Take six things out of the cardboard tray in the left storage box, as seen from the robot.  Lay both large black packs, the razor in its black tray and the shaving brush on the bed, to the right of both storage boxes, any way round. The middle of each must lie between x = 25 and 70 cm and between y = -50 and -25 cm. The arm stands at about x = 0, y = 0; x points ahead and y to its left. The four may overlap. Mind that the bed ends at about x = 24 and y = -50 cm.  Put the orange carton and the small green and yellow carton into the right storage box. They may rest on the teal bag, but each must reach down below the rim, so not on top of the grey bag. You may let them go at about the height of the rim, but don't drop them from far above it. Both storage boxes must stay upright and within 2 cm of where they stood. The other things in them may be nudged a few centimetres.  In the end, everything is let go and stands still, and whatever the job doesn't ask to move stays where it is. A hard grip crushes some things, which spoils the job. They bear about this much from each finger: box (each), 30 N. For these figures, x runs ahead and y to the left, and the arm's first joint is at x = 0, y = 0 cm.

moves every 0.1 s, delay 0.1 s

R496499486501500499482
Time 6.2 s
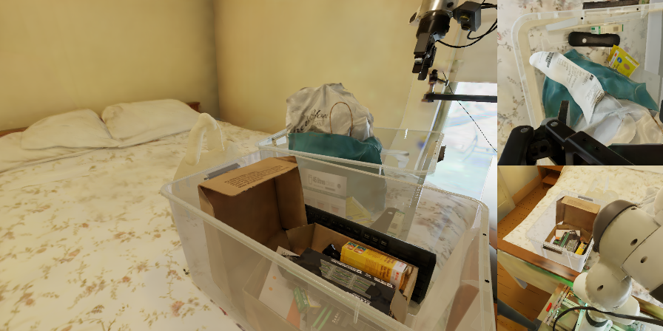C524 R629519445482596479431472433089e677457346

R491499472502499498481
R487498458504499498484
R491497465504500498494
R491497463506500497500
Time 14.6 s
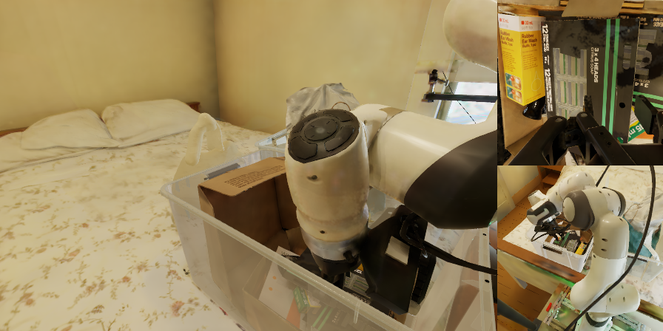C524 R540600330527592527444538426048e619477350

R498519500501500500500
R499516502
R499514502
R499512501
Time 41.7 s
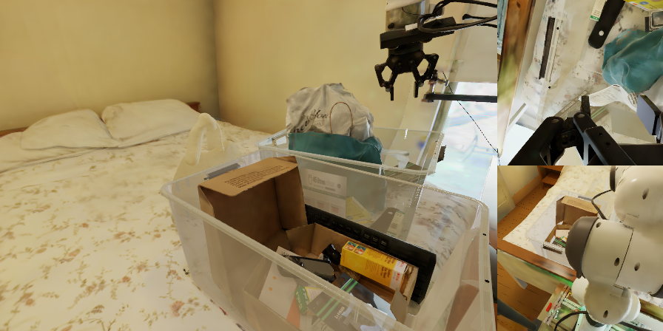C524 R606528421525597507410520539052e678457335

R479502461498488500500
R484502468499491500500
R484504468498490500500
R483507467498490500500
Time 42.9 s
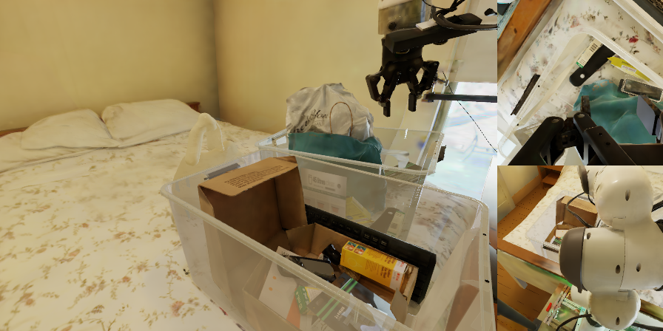C524 R587532391523597507403523508052e678457333

R472524471498487501500
R476521477499490501500
R476523476499489501500
R475525475498488502500
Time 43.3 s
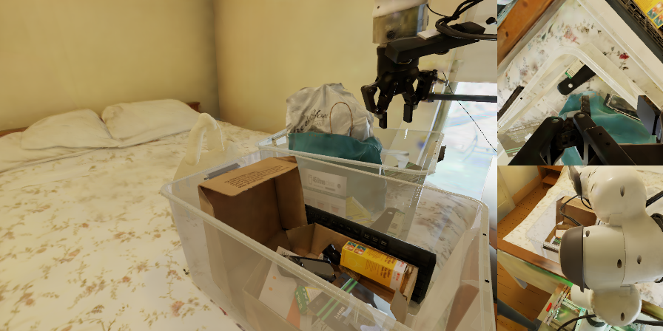C524 R581537383523597507403523496052e676457334

R473529472498486502500
R478525478498489501500
R479528477498489501500
R479531476498487501500
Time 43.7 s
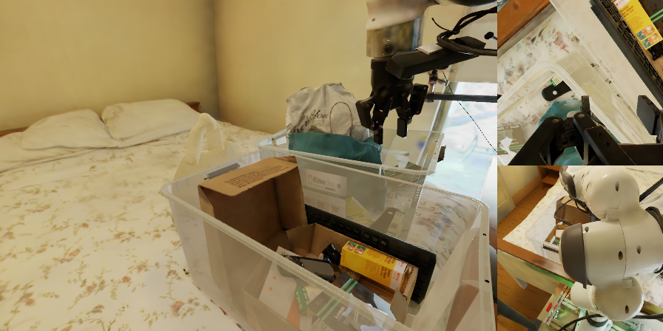C524 R575544374522597507404523483052e673457335

R478535473498485501500
R482529478499488501500
R483532478498488501500
R484534479498486502500
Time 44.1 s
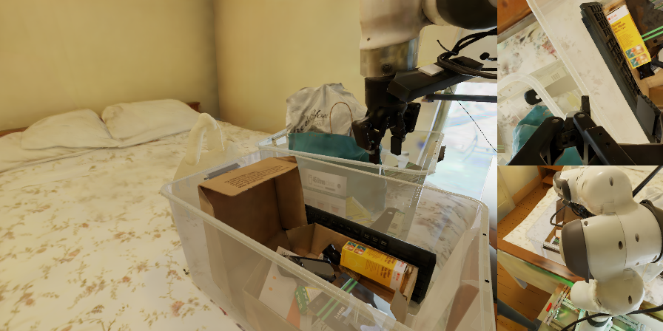C524 R570551367522597508408524470052e669457336

R483539476498484502500
R487532481498487502500
R488535481498486502500
R488538482498485502500
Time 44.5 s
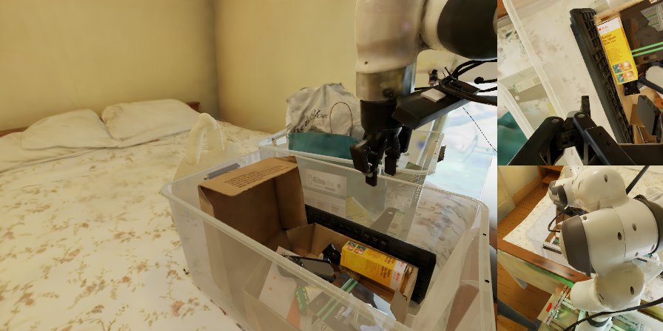C524 R566560360521597508413523457052e665457337

R488541482498483503500
R491533486499487502500
R493531489500488502500
R493527492501489503500
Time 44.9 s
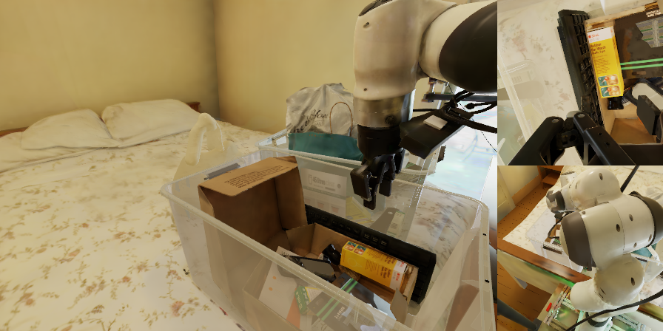C524 R564570355519598508420520444052e661457338

R493526494501489503500
R495520497502491503500
R495518499502492503500
R495516500502492503500
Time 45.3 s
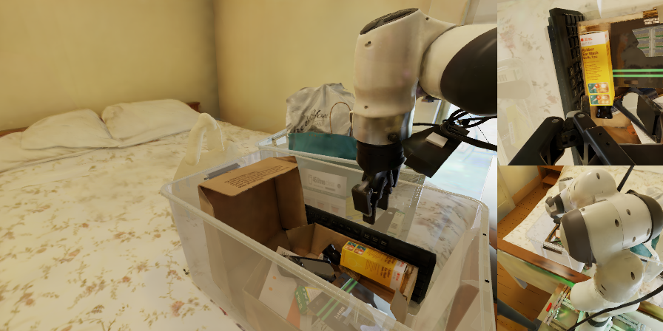C524 R563576352517598508424518437052e659457339

R496515500503493502500
R496515500503493502500
R496515500503493502500
R496515500502493503500
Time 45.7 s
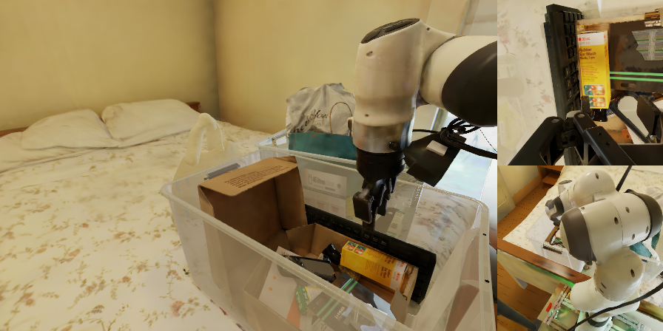C524 R562579351516598508428518433052e657458339

R496515500502494503500
R496512501503495502500
R497509501503496502500
R497506502503497502500
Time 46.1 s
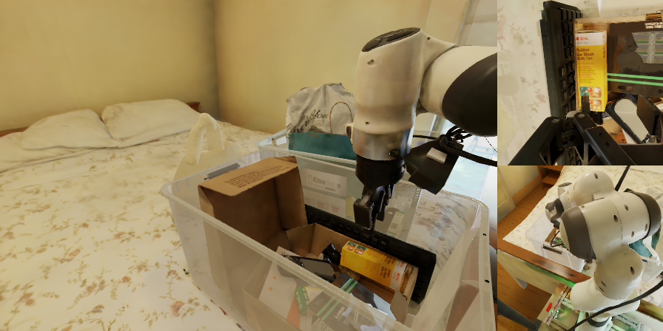C524 R562582350516598508430517431052e656458340

R497505502503497502500
R497505503503497502500
R497505503503497502500
R498504501502498502500
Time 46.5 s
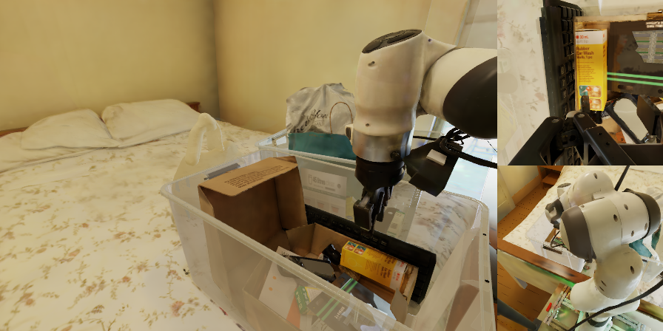C524 R561582351515598510431517430052e656458340

R499503501
hold
hold
hold
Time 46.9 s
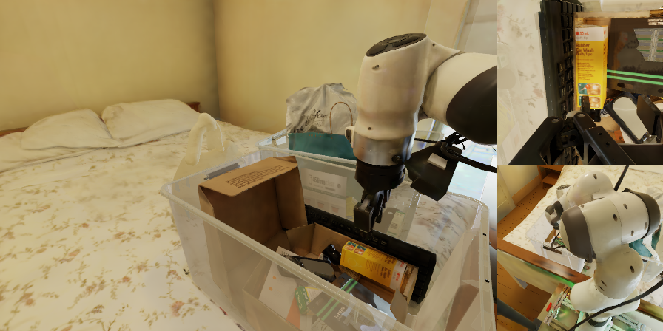C524 R561583351513598511432517428052e656458340

hold
R506513500498501499500
R513527499496500498500
R517537499494500498500
R517542499492499498500
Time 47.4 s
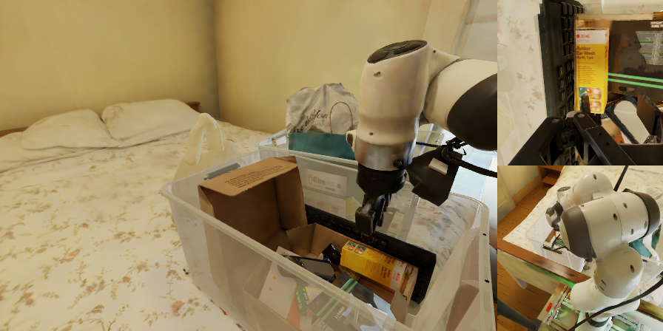C524 R563587351514598511433517428052e655458340

R514540500491499499500
R511535499491499499500
R508529499491500499500
R505519499493500500500
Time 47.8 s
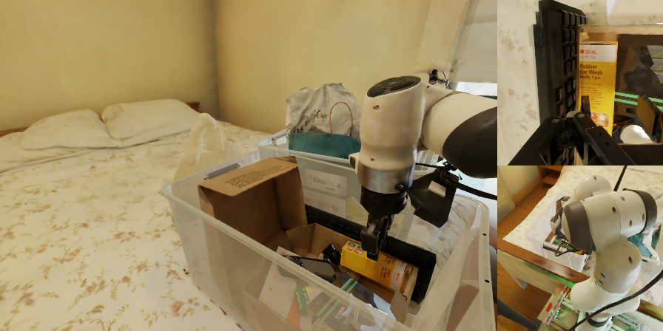C524 R567599350515599506434514427052e651459342

R500515499494500501500
R497512499495500502500
R495511500495501502500
R496509500496501502500
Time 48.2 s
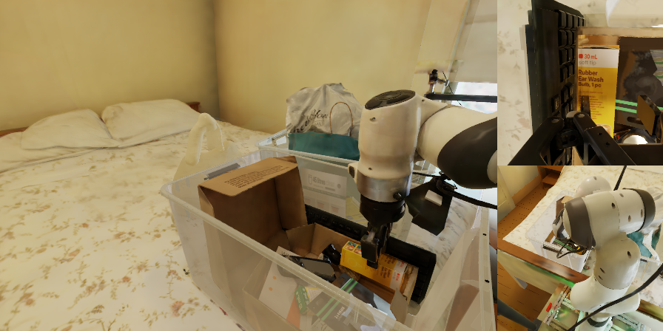C524 R568604350514599503434512426052e647460344

R496509501496501502500
R495509501496501502500
R496507502496500502500
R496508502497500502500
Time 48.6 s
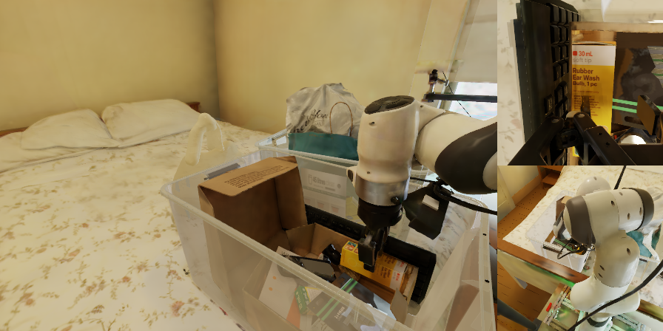C524 R566606350512599502433509426052e646461345

R497508502497500502500
R498506502
R499504502
R499503502
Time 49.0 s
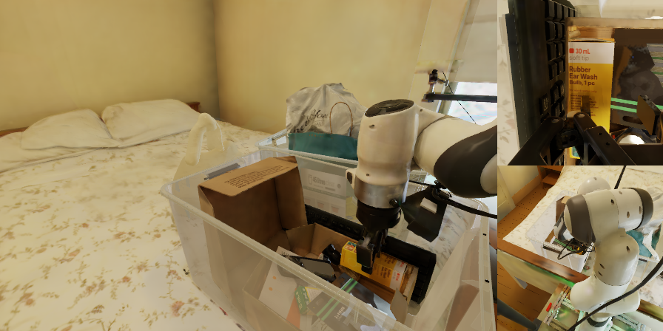C524 R566607350510599501433508426052e645461345

R499503502
R499503502
R499503502
R499503501
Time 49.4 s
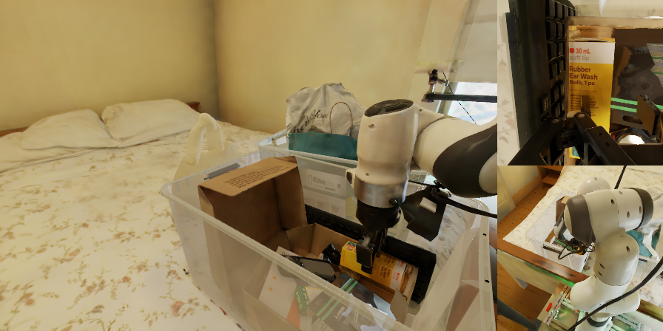C524 R566608350510599501433507426052e645461345

R499503501
R499502501
R499502500
R499502500
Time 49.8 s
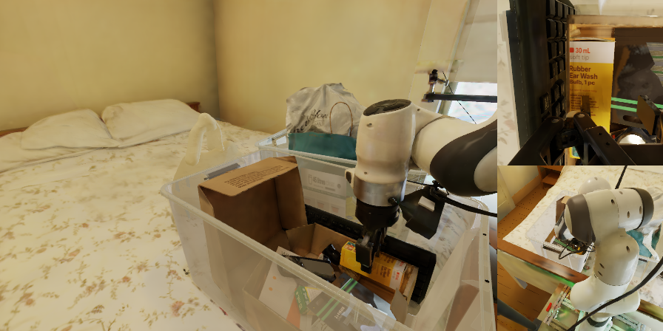C524 R565608351510600499433506426052e644461345

R500502500
R500502500
R500502500
R500502500
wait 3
R498502498
R496502497
R494502494
R491502492
R489502490
R487502488
R486502486
R485502485
R487502485
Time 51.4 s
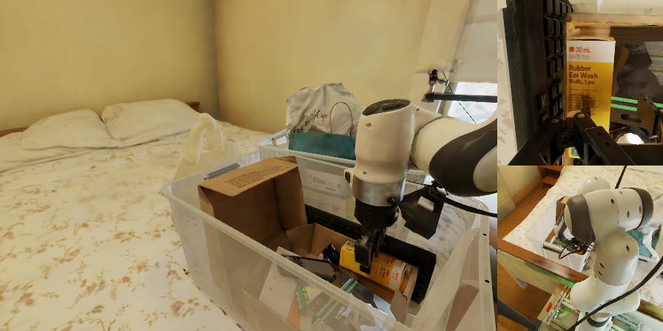C524 R564608350509600499434506425052e644461346

R489503486
R491496489
R492489491501502499500
R496486493504501496500
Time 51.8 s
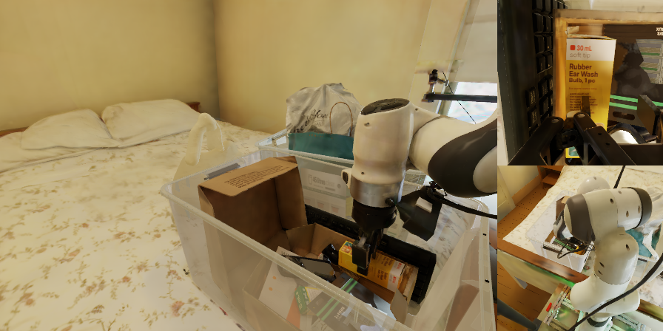C524 R562607349508600499434505425052e643462345

R500483495508501493500
R505484498510501491500
R507484500511500490500
R508485502511500490500
